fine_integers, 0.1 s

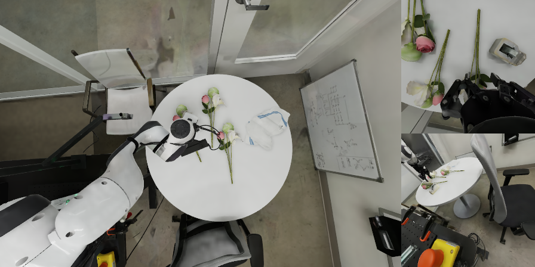R 553 354 83, -1 1 -100, -95 -30 1, 63. Camera 622 292 961, 0 7 -100, 100 -8 0
55299,35423,8325,-25293,18558,259,6277

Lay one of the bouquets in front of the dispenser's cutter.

55912,35639,8071,-25497,18348,95,6288
